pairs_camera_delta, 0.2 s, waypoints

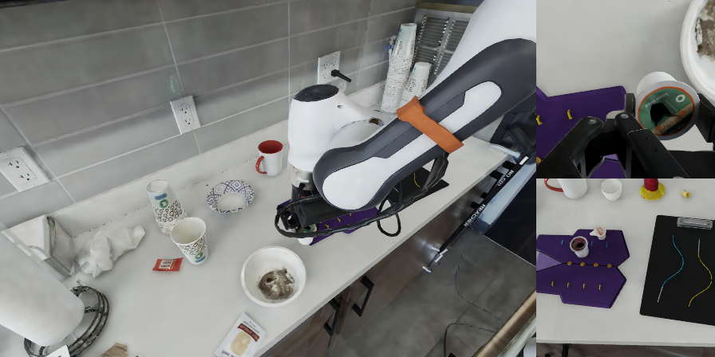R 92 122 629, 6 75 66, -95 25 -20, 49. Camera 631, -6 -76 -65

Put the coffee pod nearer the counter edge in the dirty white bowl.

position x=-21 y=+19 z=-27 rotation rx=-0.5 ry=+0.3 rz=-0.5 grip=-40
